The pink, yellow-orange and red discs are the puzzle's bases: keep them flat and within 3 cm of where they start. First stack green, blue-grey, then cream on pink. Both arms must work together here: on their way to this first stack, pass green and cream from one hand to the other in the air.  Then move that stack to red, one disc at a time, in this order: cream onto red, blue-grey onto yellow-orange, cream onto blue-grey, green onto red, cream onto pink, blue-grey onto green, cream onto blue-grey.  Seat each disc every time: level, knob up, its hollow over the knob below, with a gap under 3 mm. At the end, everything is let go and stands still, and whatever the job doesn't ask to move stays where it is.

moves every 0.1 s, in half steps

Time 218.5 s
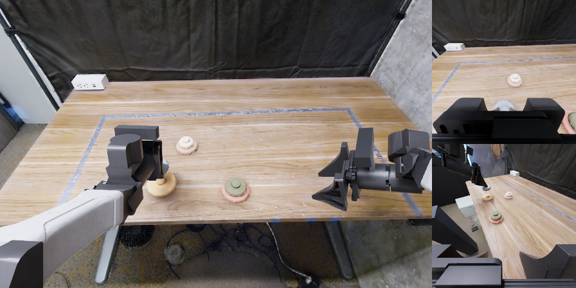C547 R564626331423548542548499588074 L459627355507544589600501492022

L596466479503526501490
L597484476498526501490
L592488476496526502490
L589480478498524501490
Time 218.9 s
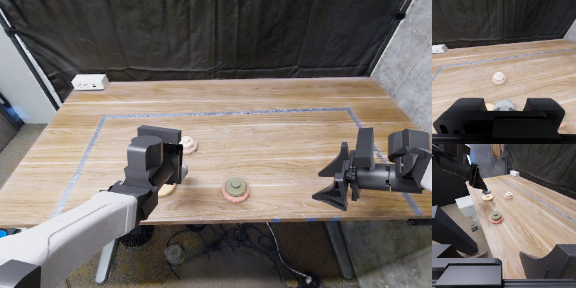C547 R564626331423548542548499588074 L474628350519548586598501478022

L588474480500524500490
L592466485504524498490
L595462486504524498490
L595464486504524498490
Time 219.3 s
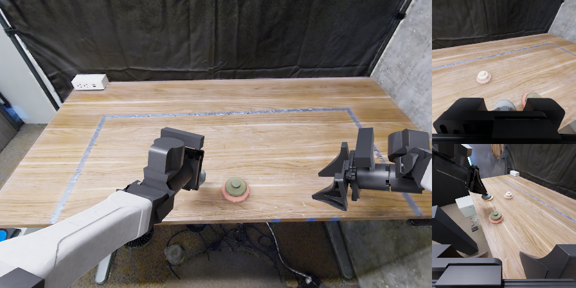C547 R564626331423548542548499588074 L488628346529550581594501466022

L595470486502524499490
L593478487502524499490
L586486488500522500490
L562492492500516500490
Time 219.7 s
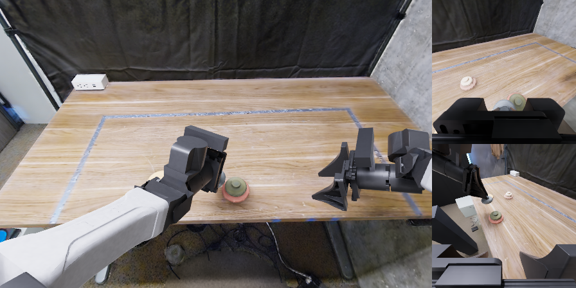C547 R564626331423548542548499588074 L501626343539551577589501454022

L551500497498512501490
L547502501500510500490
L550504504502510499490
L549500502502510499490
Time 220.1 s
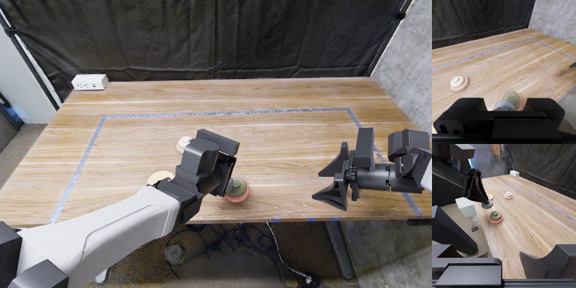C547 R564626331423548542548499588074 L506629341542554573587501450022

L544494505503510497490
L535484510506508495490
L528486514506506495490
L527490516508504494490
